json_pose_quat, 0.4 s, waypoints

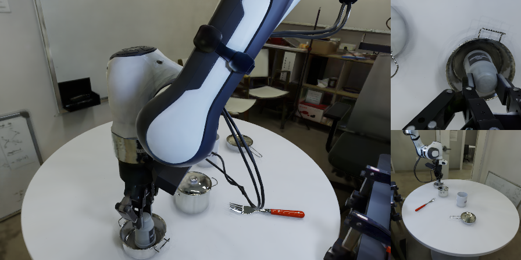R 553 289 74, 0 0 -100, -30 95 0, 31. Camera 241 534 488, 54 -71 -46, -78 -62 5
{"arm": {"position": [0.553, 0.289, 0.074], "rotation": [0.000, -0.153, 0.988, 0.001], "gripper": 0.031}}

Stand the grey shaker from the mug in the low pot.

{"arm": {"position": [0.556, 0.290, 0.072], "rotation": [-0.001, -0.153, 0.988, -0.001], "gripper": 0.058}}
